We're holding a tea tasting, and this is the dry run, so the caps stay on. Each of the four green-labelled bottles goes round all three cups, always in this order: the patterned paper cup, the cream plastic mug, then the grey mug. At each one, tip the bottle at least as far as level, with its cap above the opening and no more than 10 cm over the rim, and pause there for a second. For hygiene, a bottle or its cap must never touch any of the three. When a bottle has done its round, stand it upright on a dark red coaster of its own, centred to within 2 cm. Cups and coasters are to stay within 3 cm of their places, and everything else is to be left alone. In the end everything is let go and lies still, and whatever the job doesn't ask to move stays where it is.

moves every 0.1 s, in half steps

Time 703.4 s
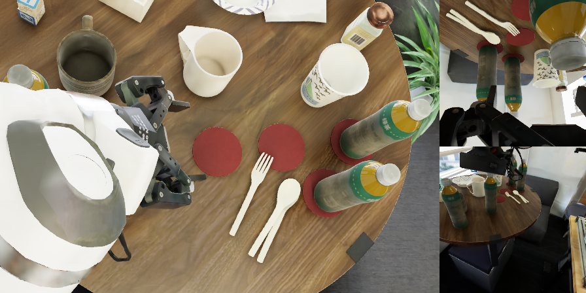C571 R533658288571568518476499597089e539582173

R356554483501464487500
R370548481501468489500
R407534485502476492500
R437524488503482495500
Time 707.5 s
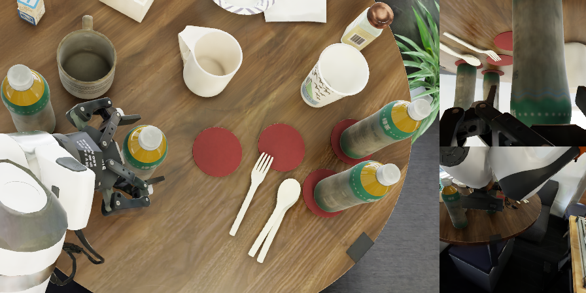C571 R522681290574560530462500592089e531588179

hold
hold
hold
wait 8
R500500500500500500460
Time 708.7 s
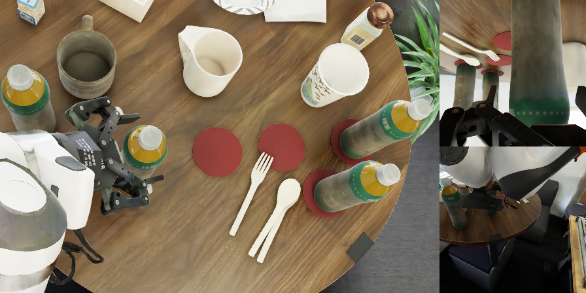C571 R522680291574560530462500592089e531588179

R500500500500500500460
R500500500500500500460
R500500500500500500460
R500500500500500500460
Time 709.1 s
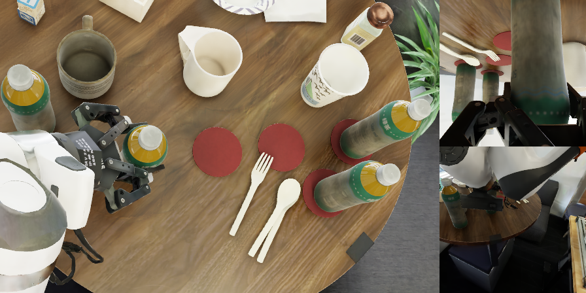C571 R522680291574560530462500592060e531588179

R500500500500500500460
R500500500500500500460
R500484500500500500460
R500466500
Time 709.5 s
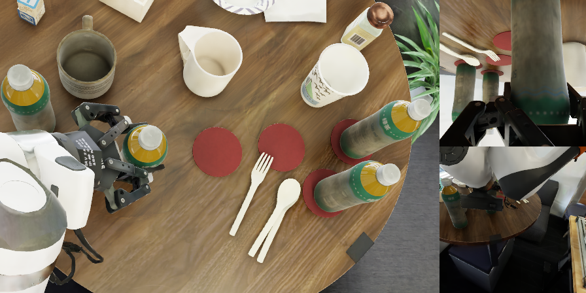C571 R522680291574560531462500592060e531588179

R500424500
R502384496
R506370496496502503490
R511374496497502507490
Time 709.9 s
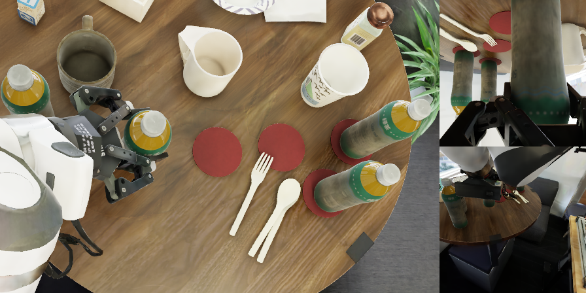C571 R522667293574560531462498593060e533586177

R525406507491510524490
R538438518488518539490
R556464537485524555490
R565478555485528566490
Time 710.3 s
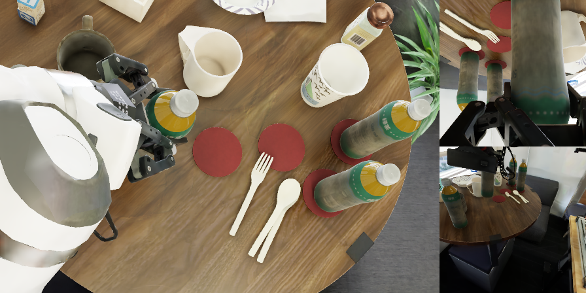C571 R528658296564574522472495596060e538584177

R566488566486528573490
R564492572489528576490
R559498576493526576490
R556504579494526574490
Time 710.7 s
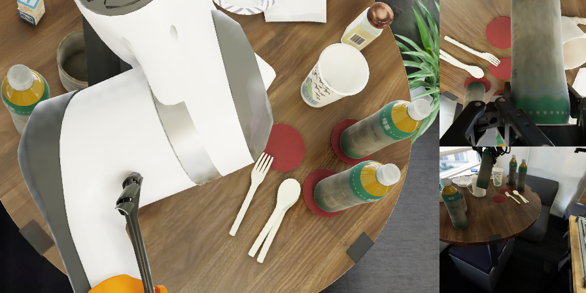C571 R540657305534594509491494599060e546585182

R559508583498524576490
R559510585500522575490
R568512587504522577490
R572512587506522576490
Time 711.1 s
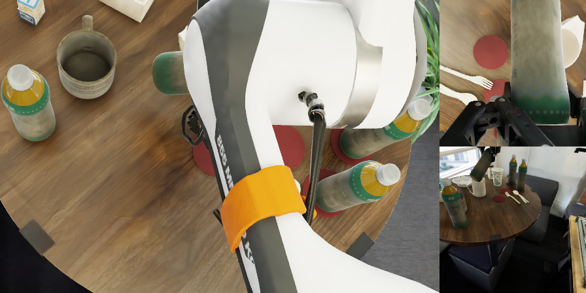C571 R551659313502600505505495600060e553589189

R577514587511520576490
R577516585514520575490
R577518580517520576490
R578518578519522577490
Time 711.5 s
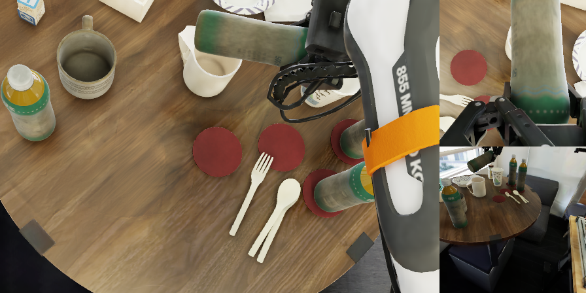C571 R566663324466593513520494598060e565596197

R571516571520520571490
R563514563518518566490
R539504549514512551490
R517496539511508538490
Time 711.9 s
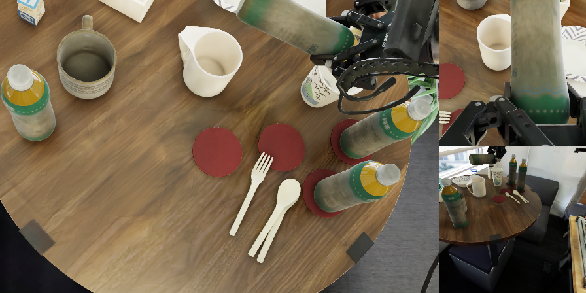C571 R581669332439574526534495594060e578605202

R495486529507504523490
R482480520504500515490
R478476514505498509490
R480478510503498508490
